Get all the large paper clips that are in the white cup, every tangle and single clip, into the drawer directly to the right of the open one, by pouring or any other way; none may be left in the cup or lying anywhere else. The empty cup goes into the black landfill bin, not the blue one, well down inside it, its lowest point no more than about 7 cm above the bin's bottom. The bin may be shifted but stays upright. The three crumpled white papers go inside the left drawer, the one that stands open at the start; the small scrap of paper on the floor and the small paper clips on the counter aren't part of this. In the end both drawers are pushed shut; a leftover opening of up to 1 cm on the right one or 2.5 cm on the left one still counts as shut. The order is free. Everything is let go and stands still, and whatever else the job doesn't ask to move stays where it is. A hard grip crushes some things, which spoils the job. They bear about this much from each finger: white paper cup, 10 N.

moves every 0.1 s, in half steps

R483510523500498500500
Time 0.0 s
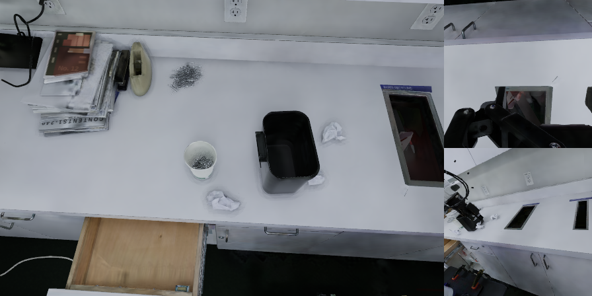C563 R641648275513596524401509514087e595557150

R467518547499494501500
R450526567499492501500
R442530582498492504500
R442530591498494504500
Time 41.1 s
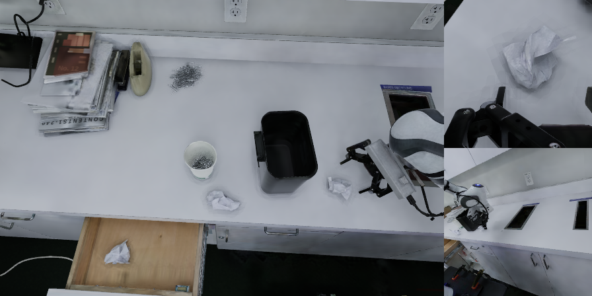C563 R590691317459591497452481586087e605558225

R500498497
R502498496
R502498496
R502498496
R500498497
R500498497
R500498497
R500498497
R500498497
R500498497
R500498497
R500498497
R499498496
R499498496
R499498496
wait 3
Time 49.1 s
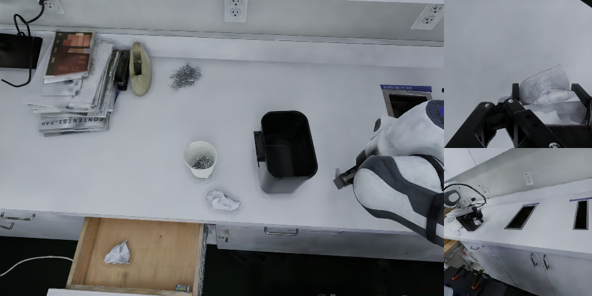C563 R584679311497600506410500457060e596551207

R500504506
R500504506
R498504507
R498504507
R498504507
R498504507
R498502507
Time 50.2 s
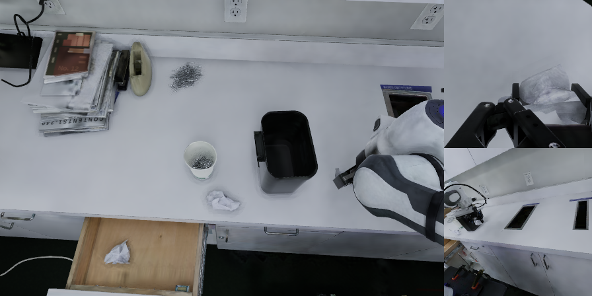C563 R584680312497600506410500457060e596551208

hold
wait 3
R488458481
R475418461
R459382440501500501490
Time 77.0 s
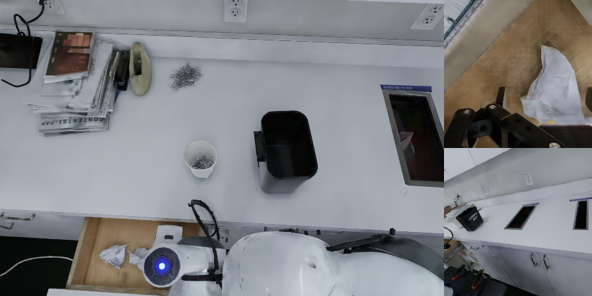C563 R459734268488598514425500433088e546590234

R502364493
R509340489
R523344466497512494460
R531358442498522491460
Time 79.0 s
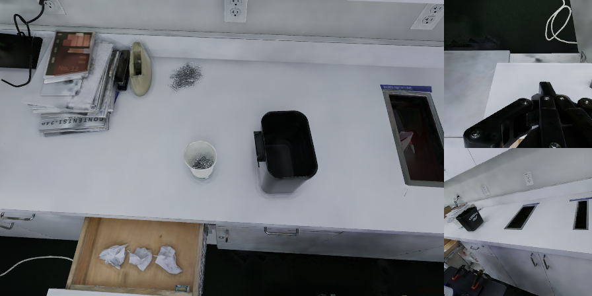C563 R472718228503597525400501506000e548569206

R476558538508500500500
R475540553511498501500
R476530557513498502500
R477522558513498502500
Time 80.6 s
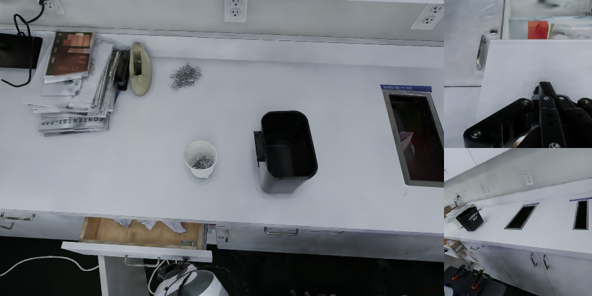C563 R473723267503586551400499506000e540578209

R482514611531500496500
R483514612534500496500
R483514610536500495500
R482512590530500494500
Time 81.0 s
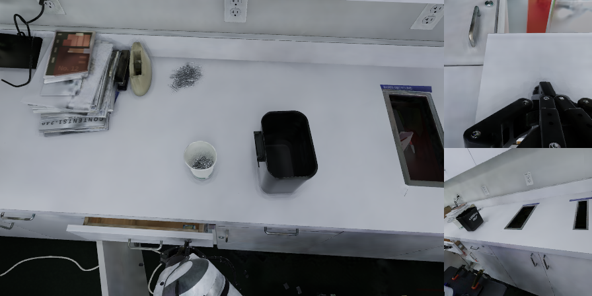C563 R474723279503579561400499506000e537581209

R482512581526498496500
R482512573523498495500
R484510563520498495500
R484510560517500495500
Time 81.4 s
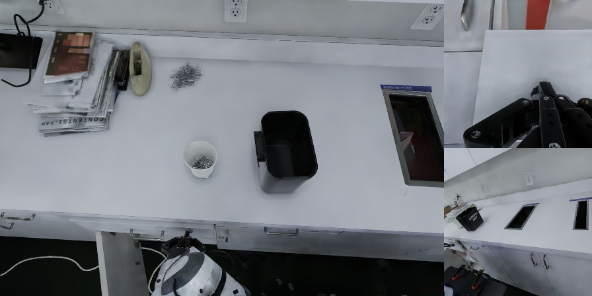C563 R474724286503575566400499506000e534585209

R486508556516500496500
R486508553514500495500
R487508545513498496500
R487508545513498496500
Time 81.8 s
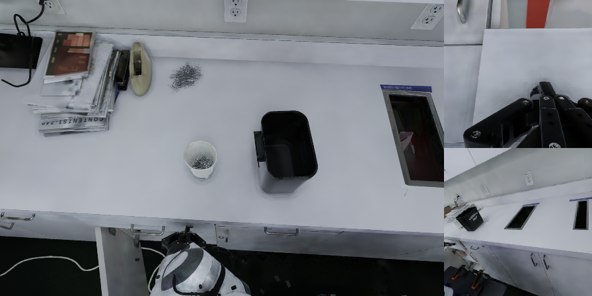C563 R474724289503574567400499507000e534586210

R487508545513498496500
R485508546512498495500
R486508547512498495500
R485508543512498495500
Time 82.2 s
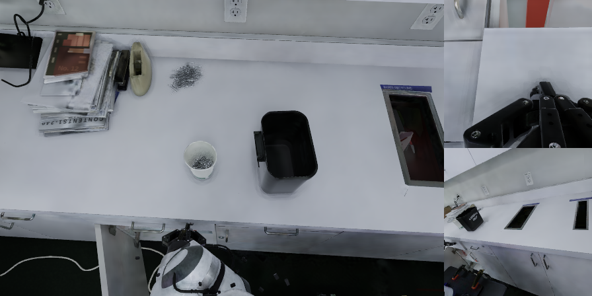C563 R474724291503573569400499506000e533587210

R487508539510498496500
R486508535510498496500
R486508532510498496500
R486508529507498496500
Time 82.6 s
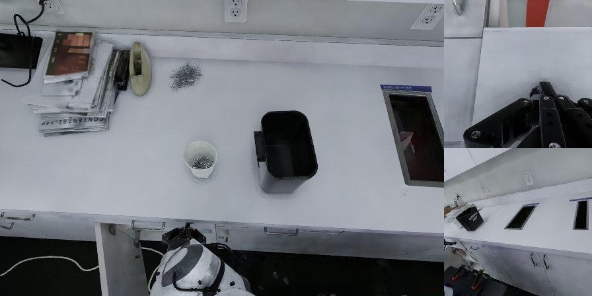C563 R474724292503572569400499506000e533588210

R486508529507500496500
R487508528507500496500
R489506521506500497500
R492504512
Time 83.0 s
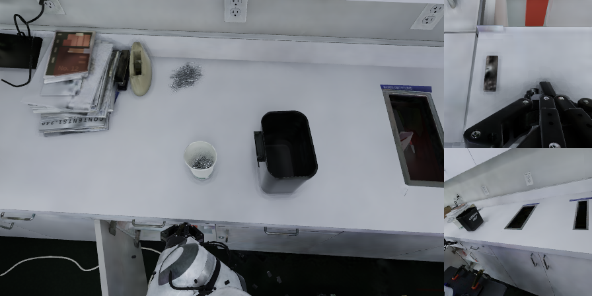C563 R472725295504570572400500506000e531590211

R497502506
R503498506
R504496504
R504496504
R504496504
R504496504
R504496504
R504496504
R504496504
R504496504
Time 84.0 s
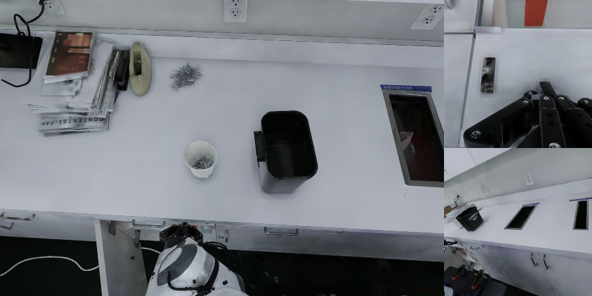C563 R472725295504569572400500506000e531591211

R518494478498500491534
R531492450494502484534
R538490435492502480532
R553494427487506468523
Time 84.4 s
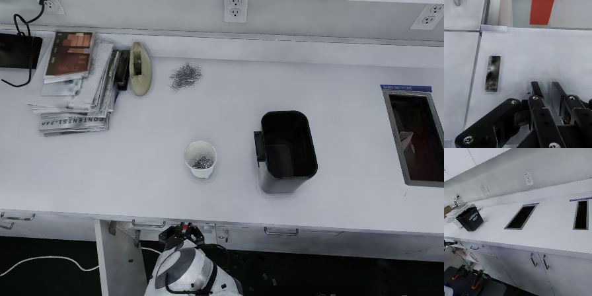C563 R473725294509568573400506506023e531591210

R566496421481506458515
R573498423477508451506
R576498426473508449500
R575500431471506448500
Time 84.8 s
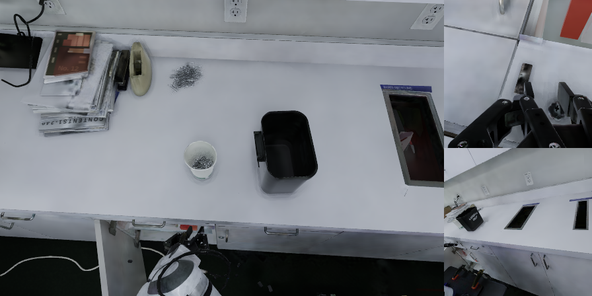C563 R482726288528568568405529510034e531590210

R570500437471506448500
R568502441474506448500
R564504442474506448500
R563512445474506448500
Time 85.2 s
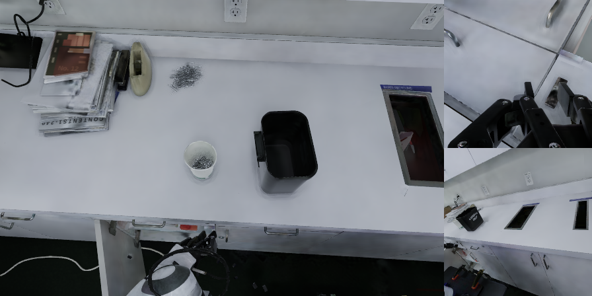C563 R492725285548563561416554510034e531592211

R565516446474508448500
R567518452474508448500
R567518455474508445500
R570518458474508445500
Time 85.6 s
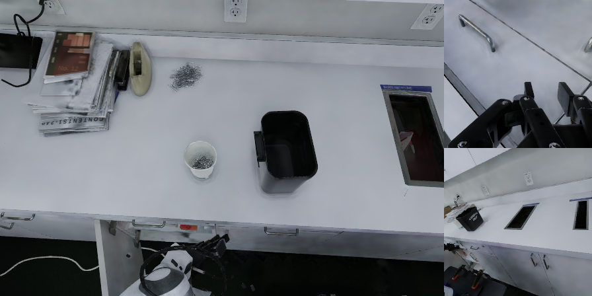C563 R503725282566552555434575508034e528598212

R570516461474508448500
R571516462474508448500
R571514465474508448500
R571514465476510446500
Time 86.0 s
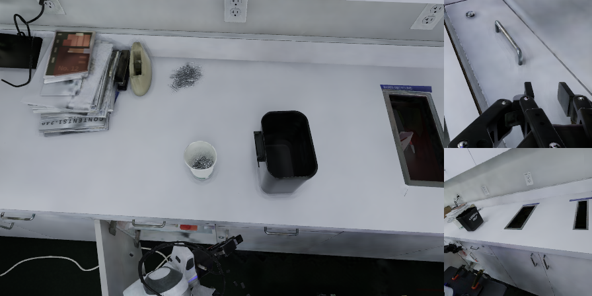C563 R514726282579536549457590503034e525607213

R571514465477510448500
R570514466477510448500
R572514469477510448500
R570512479478510452500
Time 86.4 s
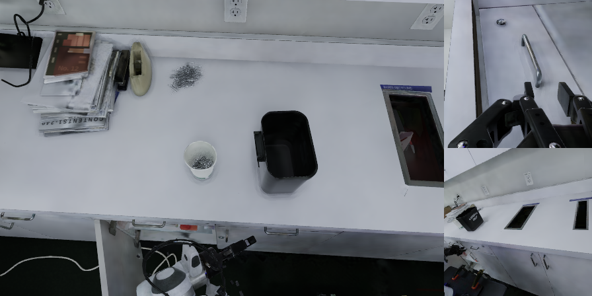C563 R525727281588516545483599498034e523617215

R571512489479510459500
R547508489484508474500
R538504498487508482500
R531500501489506488500
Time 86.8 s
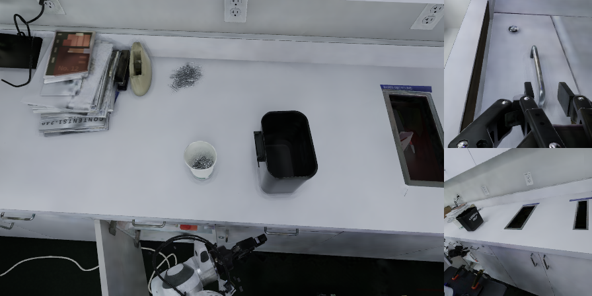C563 R534729283591505542497600494034e522624216

R528498507490504492500
R525498507490504495500
R522500507492502497500
R516502499492502500500
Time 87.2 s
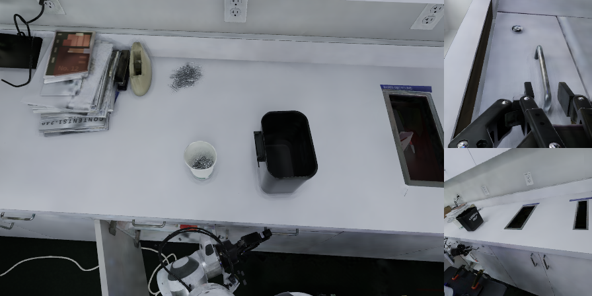C563 R538729286592503540500600493034e523625218

R511504498492500500500
R510506496492498500500
R509506498492498500500
R513508499490498501500
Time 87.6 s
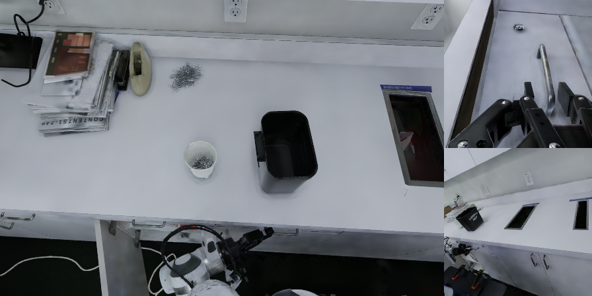C563 R539729288592502540501600494034e524625219

R514508501491498502500
R511508498491498502500
R507508493491498502500
R505508490491498502500
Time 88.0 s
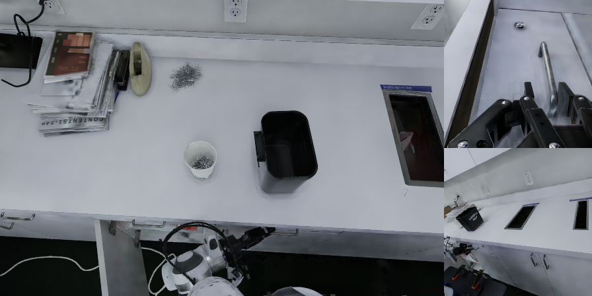C563 R541729290592502539501600494034e524626220

R502508487490498504500
R501508486490498504500
R501508486490498504500
R503504486491500502500
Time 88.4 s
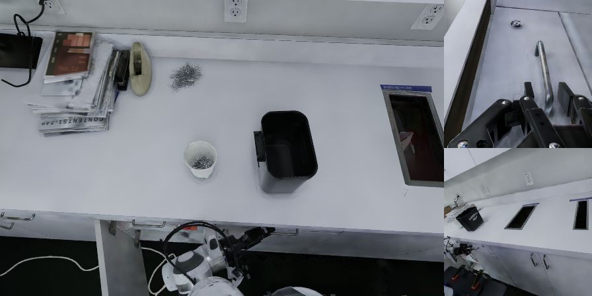C563 R541730290592503540500600492034e524625220

R503498486
R501494486
R499492487
R499494490
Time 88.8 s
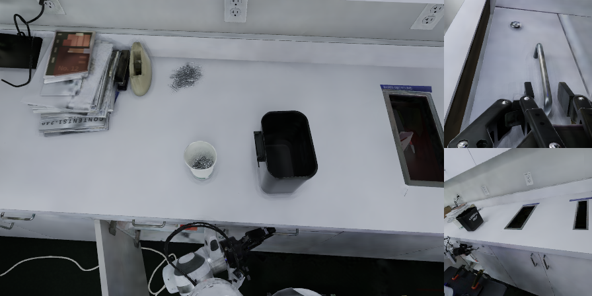C563 R541730289591504541500599490034e524624220

R500496492
R502500496
hold
R501504501
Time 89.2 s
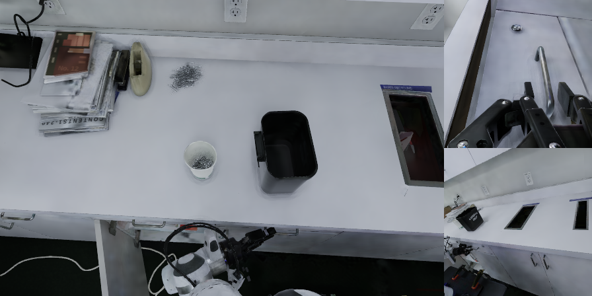C563 R541729288592505540499599489034e524623219

R501504501
R500504503
R500504503
R500504503
R500504503
R500504503
R500504503
R500504503501500499466
R500504503501500499466
R500504503501500499469
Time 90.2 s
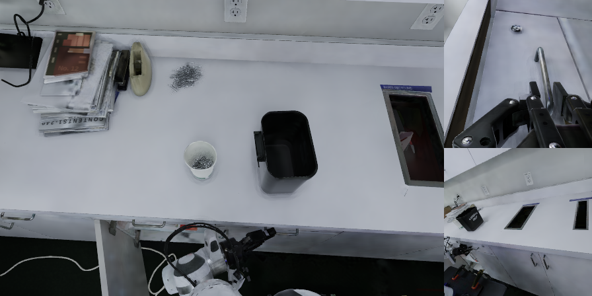C563 R541730288592505540500599489018e524623219

R500502503501500499477
R497500503500500500487
R497496503501500499491
R497496503501500499491
R497496503501500499491
R497496503
R497496503
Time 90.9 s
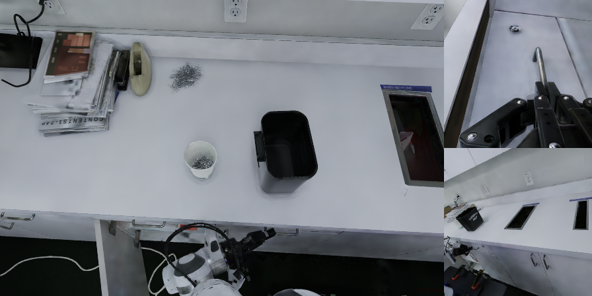C563 R541730288592505539500599489009e524624219

R497496503
R497496503
R497496481
R495496462
R496496442
R494496422
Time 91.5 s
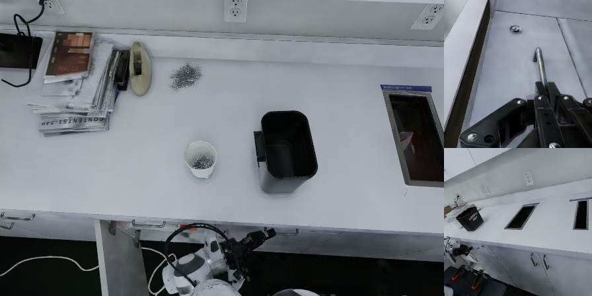C563 R541730287592504539500599489009e523624219

R492496402
R491496389
R491496383
R491496386
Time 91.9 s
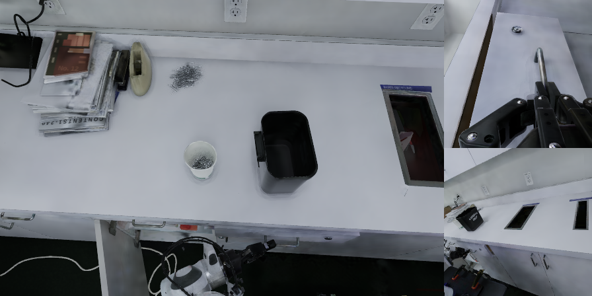C563 R541730277592502539502600491009e522624215

R491498389497498506491
R491498392497498506491
R491496395497498506491
R491496395497498506491
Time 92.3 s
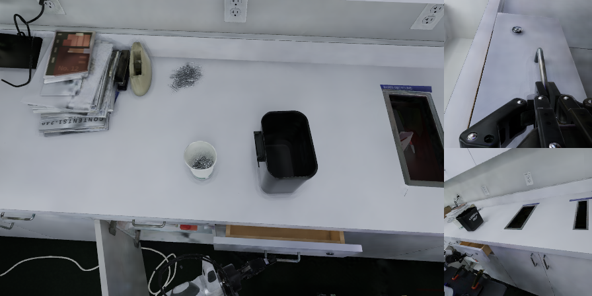C563 R540730268592501539502600491009e521622212

R492496399497496506491
R493496406497496506491
R493496415497496506491
R493496433497498506491
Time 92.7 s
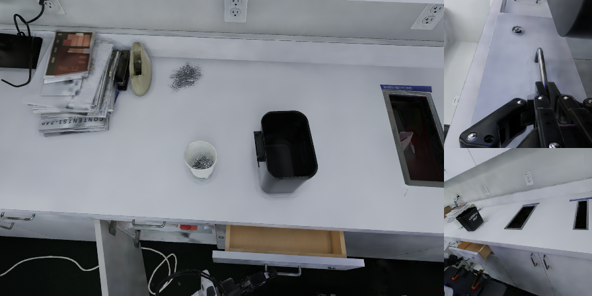C563 R540730258592501539502600491009e520620208

R494496443497498506491
R494496449497498506491
R495496450497498506491
R495496447497498506491
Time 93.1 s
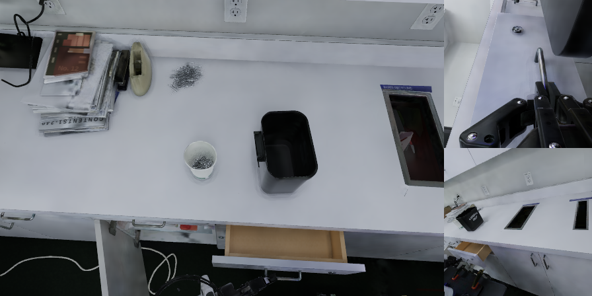C563 R539730255592501539502600491009e520620207

R494496443497498506491
R493496442497498506491
R494496446497498506491
R494496452497498506491
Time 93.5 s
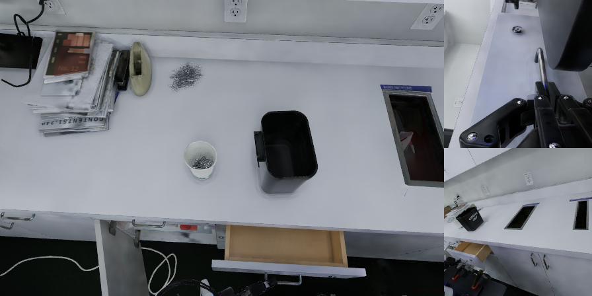C563 R539730252592501539502600491009e520620206

R495496459495498507491
R496496463495498507491
R495496464497498506491
R496496466497498506491
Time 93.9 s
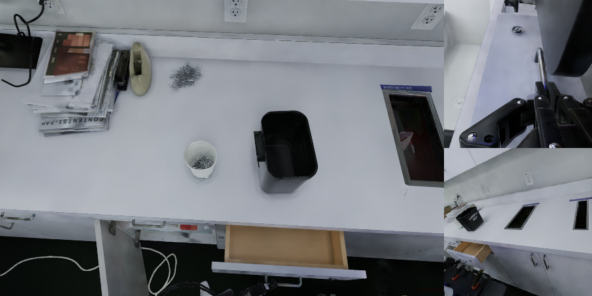C563 R539730251592501539502600491009e520619206

R496496469497498506491
R496496474497498506491
R495496480497498506491
R496496490
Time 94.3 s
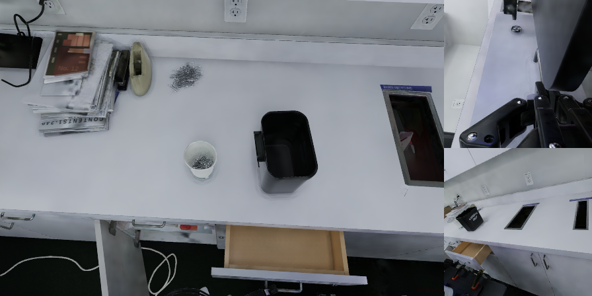C563 R539730247592503539501600490009e520618205

R497496497
R497496503
R498496504
R498496504
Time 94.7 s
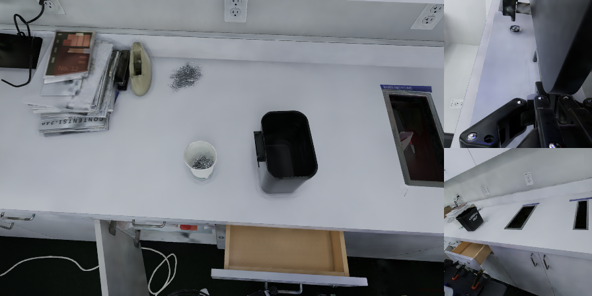C563 R539730247592504539500599489009e520617205

R498496504
R498496504
R498496504
R498496504
R498496504
R498496504
R498496504501500499519
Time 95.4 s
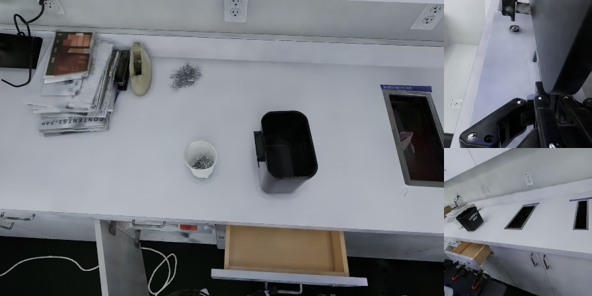C563 R539730247592505540500599489009e520617205

R498496504501500499519
R498496504501500499519
R503498506501500499511
R511502506
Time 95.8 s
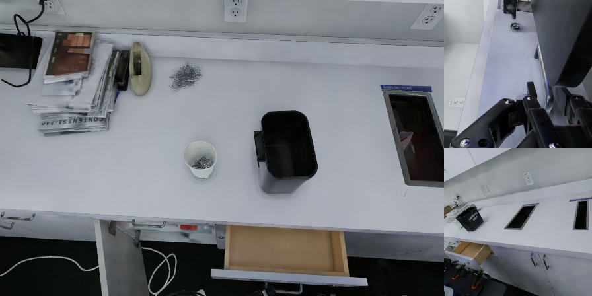C563 R537729246591506540498599489028e520615204

R515504505
R515504505
R513504505
R508506503
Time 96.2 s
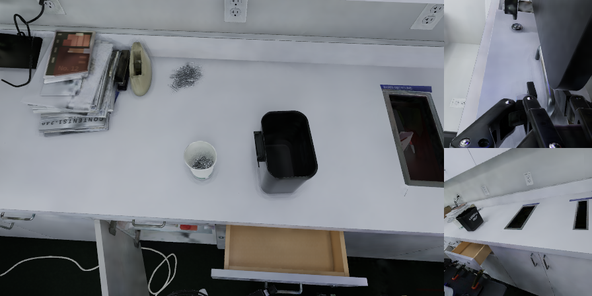C563 R538729247591505540499599490028e520616204

R504504502
hold
hold
R466500496
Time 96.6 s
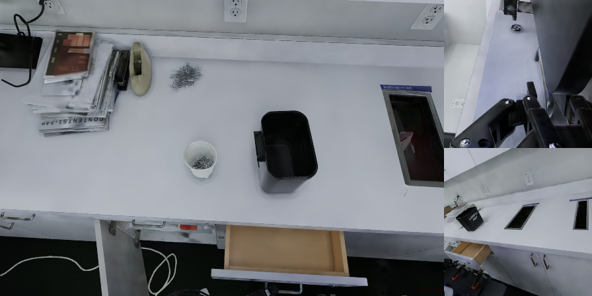C563 R539730247592504540500599490028e520617204

R438498491
R411498486
R423498484
R419468479
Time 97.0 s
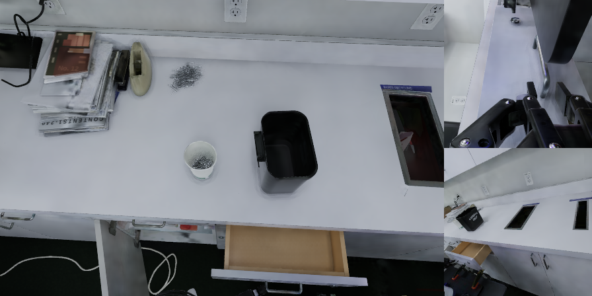C563 R531729247592506540498599490028e519619204

R416438476
R425398477
R432370476
R443350482499500501500
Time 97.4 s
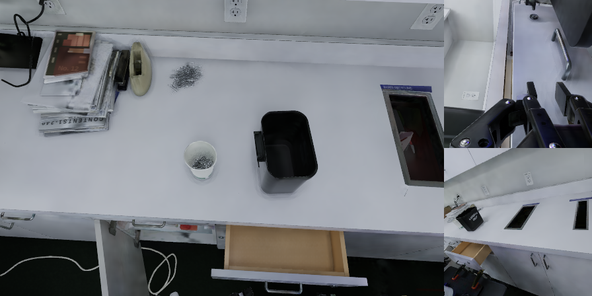C563 R520719245591504540500600491028e519617201

R451338488498500504500
R456342508502498517540
R459348526506494527540
R464366546510492537540
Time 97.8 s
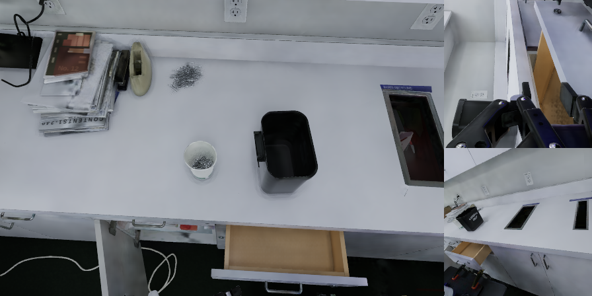C563 R510696246591511540491599494043e523601199

R469384564512488543540
R472414574515488549540
R478436577517488552532
R482456576517488552524
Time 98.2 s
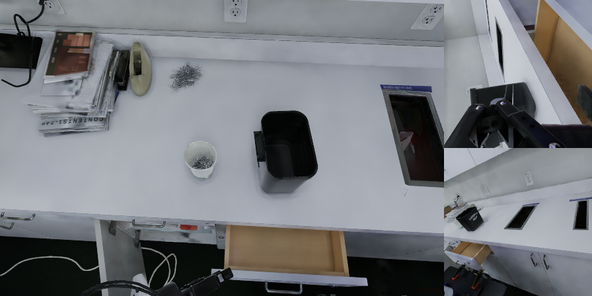C563 R503682257585528544469595500077e531586200

R481466574520488552515
R481478571520490552507
R481484568520490552500
R481490568519490553500
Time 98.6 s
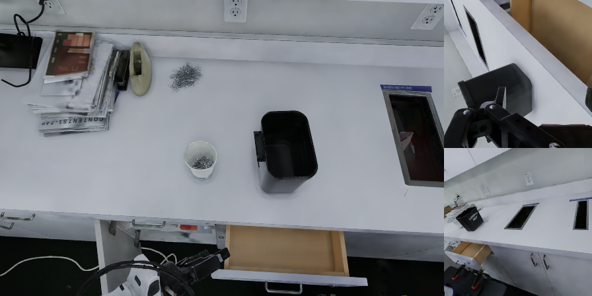C563 R500679267576542549449586506088e538578202

R484494569519490553500
R483496567519490553500
R484498566519490553500
R481500563519490553500
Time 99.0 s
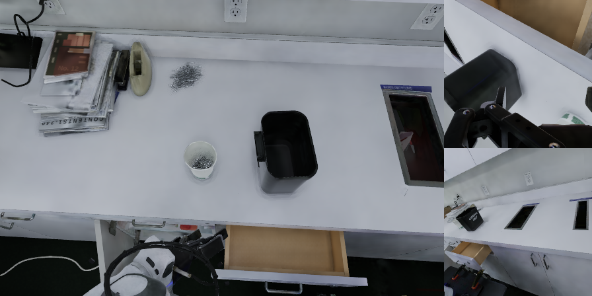C563 R495680280560557556426566512088e545571205

R480502561517488552500
R479504560517488552500
R477504558517488552500
R476506557517486552500
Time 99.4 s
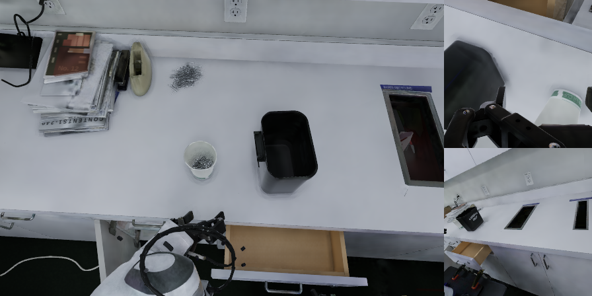C563 R491681292542564564412545514088e550567207

R475508555517486552500
R476508551515486549500
R478508541513486545500
R482506530511488539500
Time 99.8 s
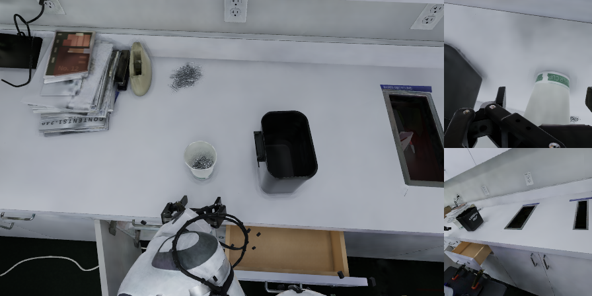C563 R488683302524566571403522512088e553566209

R487504512507490526500
R488502505503492521500
R486500502503492519500
R486500505505492520500
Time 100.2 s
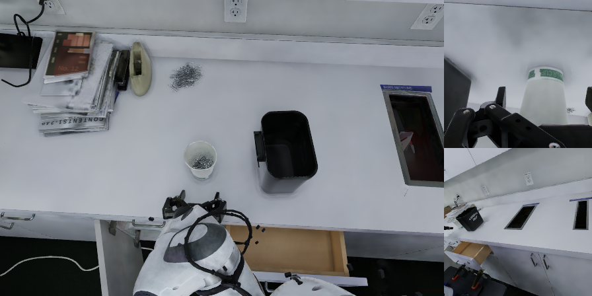C563 R486684305516566574401512510088e554566210

R487502506505492517500
R490504507504492516500
R488506508504492516500
R487506506504492516500
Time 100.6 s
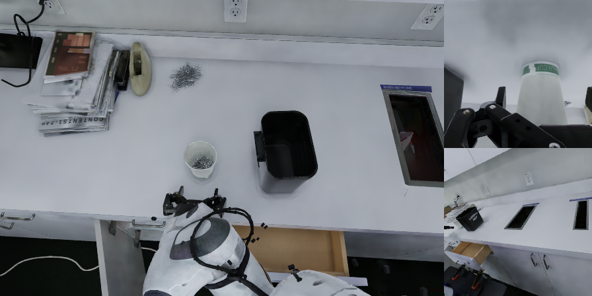C563 R485683308510564576401505509088e554566211

R489508502501492513500
R492510497500494508500
R493510493500494506500
R492508491498494504500
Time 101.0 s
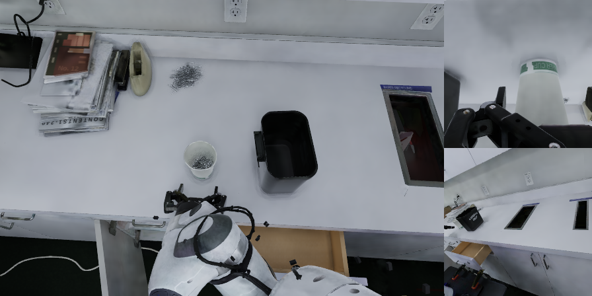C563 R485683309508564577400502509088e554566212

R492508488498494504500
R493508490498494504500
R496506493
R499504496
